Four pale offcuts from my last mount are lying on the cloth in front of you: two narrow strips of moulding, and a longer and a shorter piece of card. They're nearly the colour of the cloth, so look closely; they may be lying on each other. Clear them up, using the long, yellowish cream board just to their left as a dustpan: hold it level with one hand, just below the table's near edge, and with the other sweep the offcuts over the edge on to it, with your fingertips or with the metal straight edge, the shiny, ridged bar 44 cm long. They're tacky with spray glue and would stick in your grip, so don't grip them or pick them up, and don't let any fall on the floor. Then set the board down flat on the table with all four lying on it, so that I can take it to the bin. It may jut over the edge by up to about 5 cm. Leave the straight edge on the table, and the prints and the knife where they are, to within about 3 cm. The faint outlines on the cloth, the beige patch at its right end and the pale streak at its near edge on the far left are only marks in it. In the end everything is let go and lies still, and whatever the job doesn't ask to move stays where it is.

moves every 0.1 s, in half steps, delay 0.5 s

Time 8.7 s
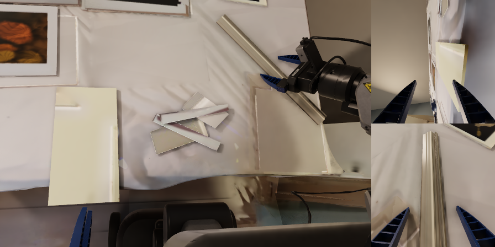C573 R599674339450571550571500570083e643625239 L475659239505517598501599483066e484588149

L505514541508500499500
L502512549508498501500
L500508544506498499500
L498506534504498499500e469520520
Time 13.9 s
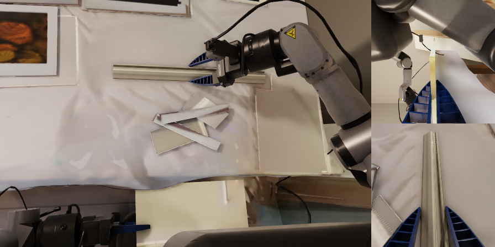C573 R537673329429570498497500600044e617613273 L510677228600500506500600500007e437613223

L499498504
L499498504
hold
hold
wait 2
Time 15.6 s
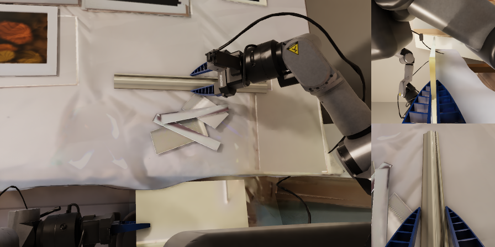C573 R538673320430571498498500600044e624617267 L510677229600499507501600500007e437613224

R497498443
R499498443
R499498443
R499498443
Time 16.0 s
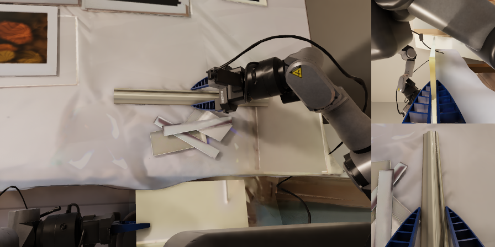C573 R538673310430571498498500600044e630620261 L510677229600499507501600500007e437613224

R498498441
R498498441
R498498441
R500496441
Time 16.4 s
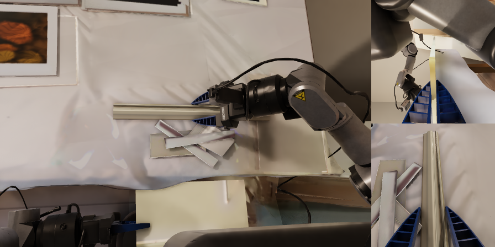C573 R539673299430571499498500600044e635623254 L510677229600499507501600500007e437613224

R500496441
R498496441
R497498443
R498498441
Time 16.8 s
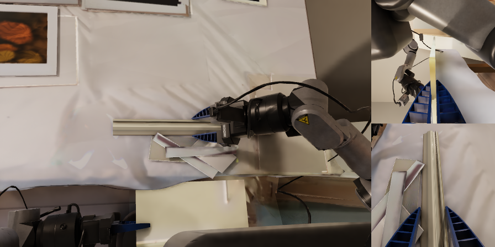C573 R539674288430571499498500600044e638624248 L510677229600499507501600500007e437613224

R498496441
R498496439
R500496441
R499496445
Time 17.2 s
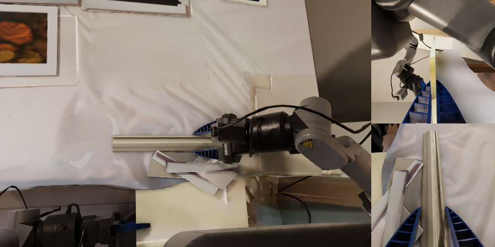C573 R539674278430571499498499600044e642625241 L510677229600499507501600500007e437613224

R499496447
R497496459
R496496471
R498496486
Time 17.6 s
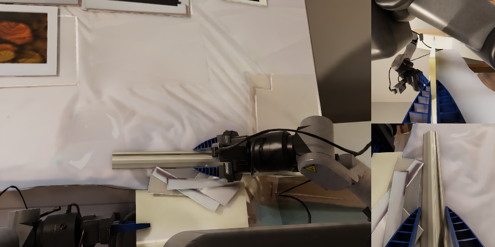C573 R540674267430571499498499600044e644626234 L510677229600499507501600500007e437613224

R497496492
R496496498
R496496498
R496496498
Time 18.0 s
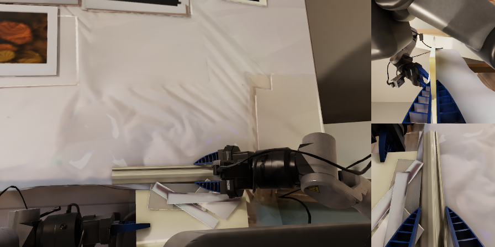C573 R540674259430571498497500600043e646626228 L510677229600499507501600500007e437613224

R496496498
R496496498
R498496500
hold
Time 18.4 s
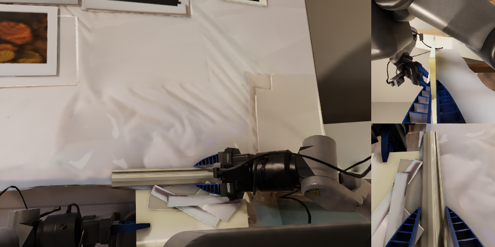C573 R540674257430571498497500600043e646626227 L510677229600499507501600500007e437613224

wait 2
R499496510 L501498496
R498494518 L501498492
R504490535 L502496488
R508484545500504500490 L500496486
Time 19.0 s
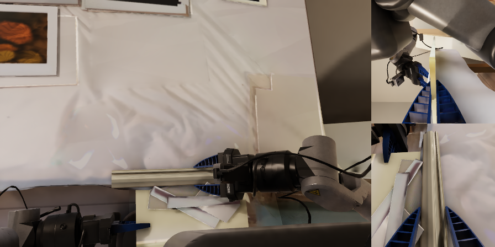C573 R540673257430571498497500600043e646626227 L510677229600499507501600500007e437613224

R516482561502508500490 L497490490
R522482565502510498490 L497486494e489482509
R527484568502512498490 L497478496498498502495e485474508
R532488567502514500490 L496472499
R543492570500518500490 L496472499500496500495
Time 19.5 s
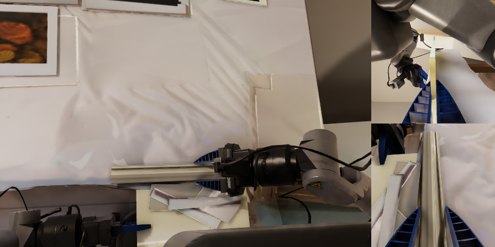C573 R540672261429571498497501600043e646625230 L511676228600499507501600501007e437612224

R551492571500520498490 L496478501500494500495
R557494574502522498490 L492488503498488502495
R559494572502524500490 L487494504500482502495
R563496571500526500490 L483496510500472502495
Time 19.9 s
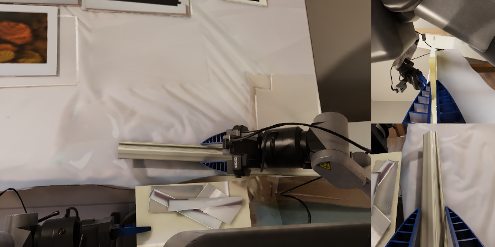C573 R544668273429571503505500600043e648623234 L510672227600499509501600500007e435609224

R566496569498526498490 L478494513498466500495
R562498569500526498490 L472494516498458500495
R558500568500524500490e503498492 L467496518498452500495
R558504566500522500490 L467498518498450500495
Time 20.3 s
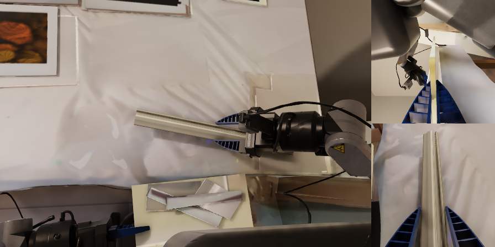C573 R554666287430570513519500598043e651620235 L509668229599499515501600500007e432605222

R556504568500522500490 L469498520498450500495
R557504572500524500490 L469498520498452498495e512506439
R559504576500524500490 L469498518498454498495e514506439
R558506578502524500490 L467500520500454500495
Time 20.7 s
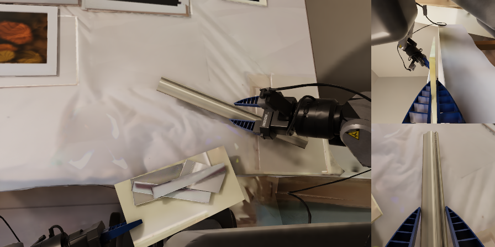C573 R566665301434571525535500593043e654617233 L504667233591500542500600501007e432605215

R559506576502524500490 L469500520500454500495
R555508572500522500490 L467502522498452498495
R554508569500522500490 L465502522498450498495
R545508560500518500490 L465504524500450500495e531514446
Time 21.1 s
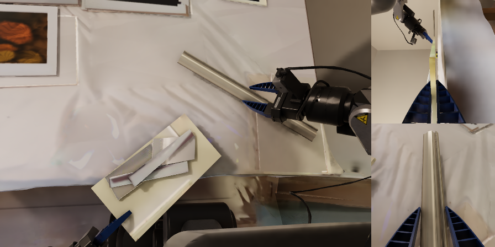C573 R577667314439571535550500587043e654617234 L497667238571500571500600500007e434607204

R538508551502516500490 L467506524500452498495e537514444
R526508536502510500490 L467508520500456500495
R517508524500508500490 L471508518498462500495
R506506513 L480506514500474498495
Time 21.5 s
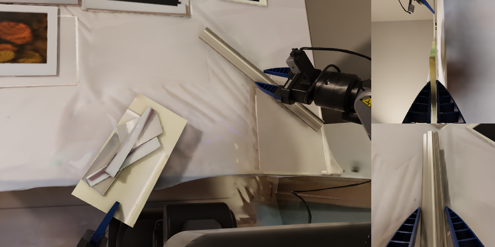C573 R589669329445571544563500578043e653617237 L489668243542500591500600500007e438609195

R501506506 L489504511500482498495
R500510502 L495508505500490500495e521504477
R500512502 L500510502e519502478
R500512502 L498512500
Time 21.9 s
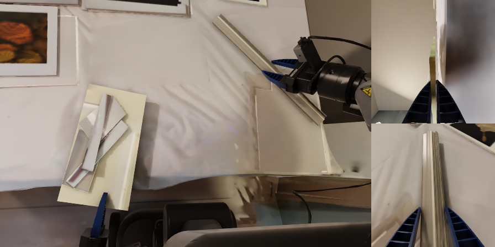C573 R596671337450571549570500571043e652617240 L482669248510500600500600500007e445613186

R500510500 L500512502500498502495
R500508500 L504510502
R500506500 L502508502
R500504500 L502504500
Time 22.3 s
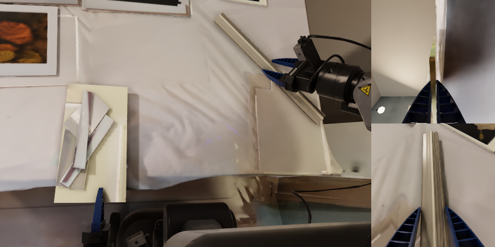C573 R596672338450571550571500570043e651618240 L480671250498500600501600500007e449615183

hold
hold
hold
hold
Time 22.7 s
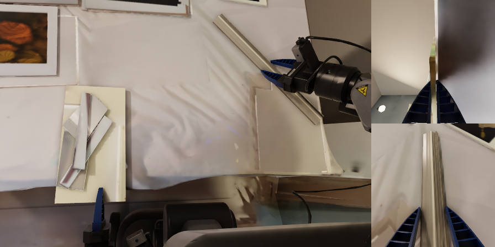C573 R596673338450571550571500570043e651618240 L479673250496500600500600500007e451617181

R500502500500500500532 L502500500500502500535
R500502500500500500532 L502500500500502498535
R502502498500500500527 L500500500500500500526
R502502498500500500508 L498500500500500500507
hold
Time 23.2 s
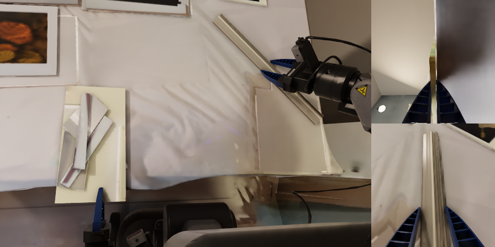C573 R596674338450571550571500570043e651618240 L479673250496500600500600500007e452617181

hold
hold
R502492496 L501500490
R505482495 L501500478
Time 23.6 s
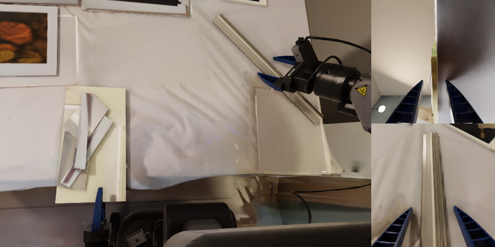C573 R596673339450570551571500570074e650618240 L480673251497500600500600500040e452617181

R511460493 L503500460
R513444492 L503502448
R515438490 L503502442e525490461
R513440490 L503502444e530488457
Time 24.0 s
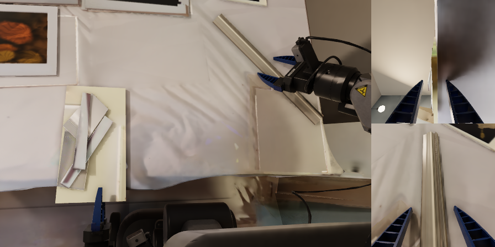C573 R596673338450570551571500570074e651618240 L480673250497500600500600500040e452617181

R511452493 L500502456
R508464497 L500500468
R504482499 L502500484
R502492500 L503500494
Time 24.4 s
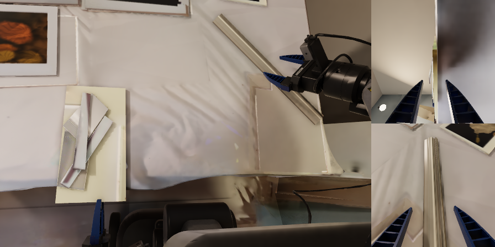C573 R598666336450571550571501570074e654615239 L480673243497499600501600501040e454616178

hold
R500496502
R500496502
R500496502
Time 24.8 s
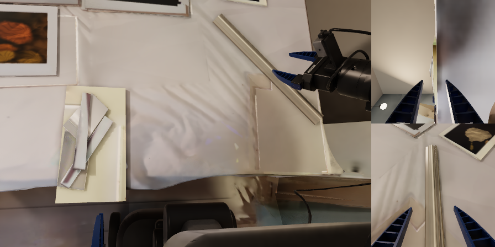C573 R600658335450571550571500570074e657612238 L480673235497500600500600500040e457615173

R500496502
hold
hold
hold
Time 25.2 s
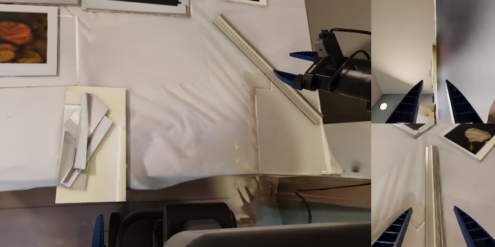C573 R600658334450571550571500570074e657612238 L480673234497500600500600500040e458615173

hold
hold
hold
hold
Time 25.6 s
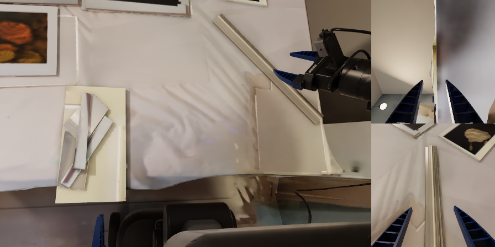C573 R600658334450571550571500570074e657612238 L480673234497500600500600500040e458615173

hold
hold
hold
hold
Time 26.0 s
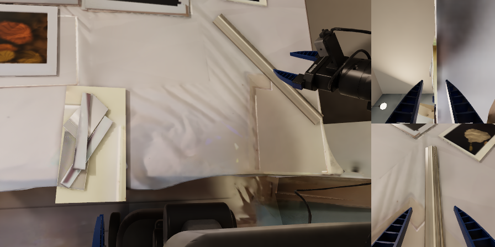C573 R600658334450571550571500570074e657612238 L480673234497500600500600500040e458615173

done
